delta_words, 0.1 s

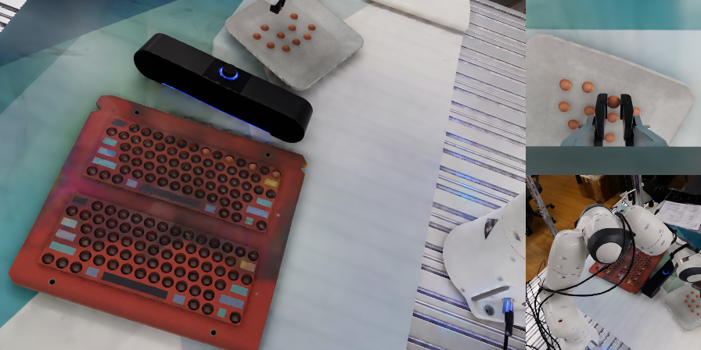R 151 686 754, -2 100 0, 42 1 91, 15. Camera 733, 15 87 48, 98 -18 0

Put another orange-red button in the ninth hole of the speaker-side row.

R left 8 up 53 near 35 cw 6 tipright 1 close 4
